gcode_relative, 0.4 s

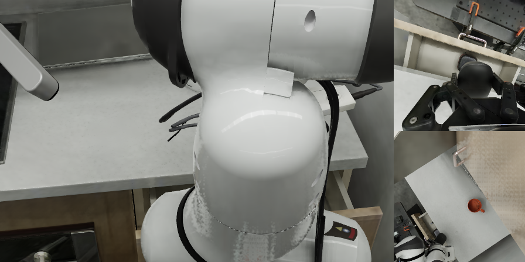R 326 -90 242, -12 7 -99, -33 94 10, 62. Camera -404 100 990, 74 -7 -67, -9 -100 0

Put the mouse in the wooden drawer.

G91 G1 X-28.0 Y-43.1 Z-1.9 A-2.8 B2.5 C-11.0 S22.4
